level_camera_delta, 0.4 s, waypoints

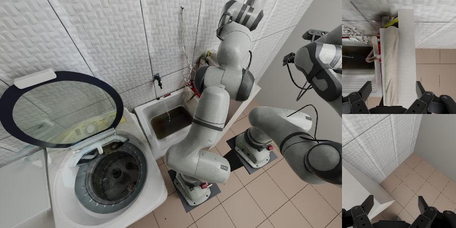R 663 559 634, 17 87 46, 95 -1 -32, 88. L 386 639 840, -5 99 11, 87 -1 49, 88. Camera 1059, 0 86 51, 100 0 0

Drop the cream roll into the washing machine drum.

R500500500500500500500 L506497507502500502501
